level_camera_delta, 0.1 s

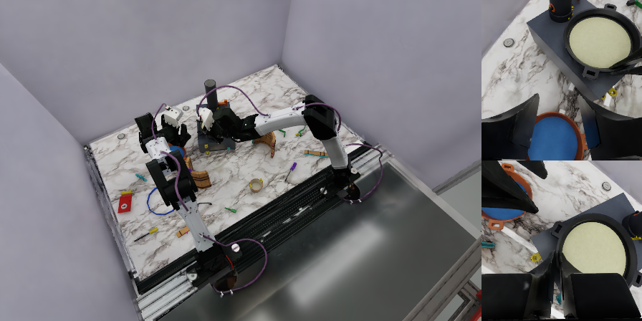R -139 825 653, -77 48 42, 35 -23 91, 7. L -247 821 662, 48 39 79, 85 1 -52, 63. Camera 940, 0 85 53, 100 0 0

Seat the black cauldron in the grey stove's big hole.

R500500497500500500493 L500500500500500500501
